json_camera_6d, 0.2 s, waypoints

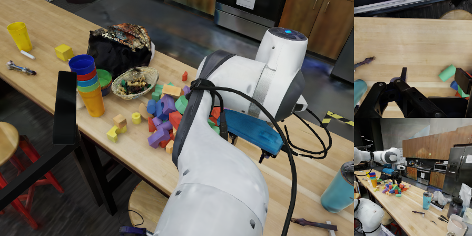R 184 91 743, -5 72 69, -80 -45 41, 77. Camera 863, 0 -68 -73
{"arm": {"position": [0.184, 0.091, 0.743], "rotation": [-0.604, 0.531, -0.595, -0.796, -0.447, 0.409], "gripper": 0.077}}

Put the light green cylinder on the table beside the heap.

{"arm": {"position": [0.164, 0.073, 0.841], "rotation": [-0.847, 0.362, -0.390, -0.529, -0.655, 0.540], "gripper": 0.066}}
